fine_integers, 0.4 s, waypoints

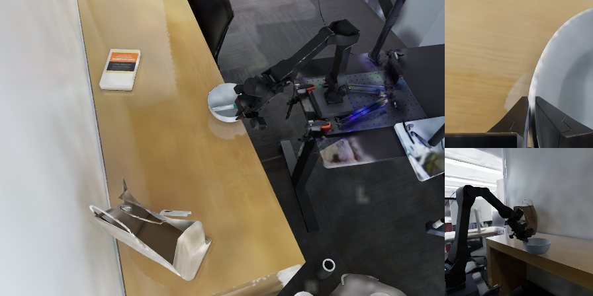R 436 88 61, 61 -3 -79, 21 -96 19, 3. Camera 635 843 1075, -10 -53 -84, -98 18 0
43573,8825,6105,28422,3939,9538,256

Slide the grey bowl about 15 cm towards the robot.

43528,8841,5911,28504,3845,9475,0
